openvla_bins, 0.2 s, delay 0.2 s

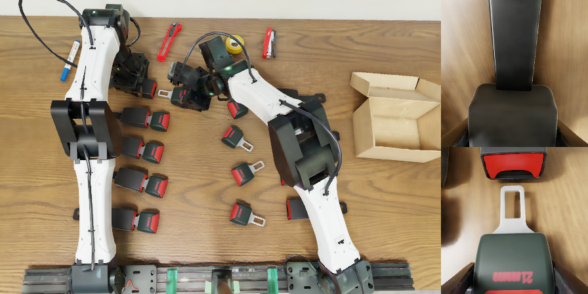R -107 -143 861, -70 12 71, 19 -92 34, 50. L -225 -168 865, 14 37 92, 19 -92 34, 50. Camera 788, 3 -33 -94

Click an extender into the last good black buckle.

117 126 128 129 125 129 22 128 128 128 129 129 128 18
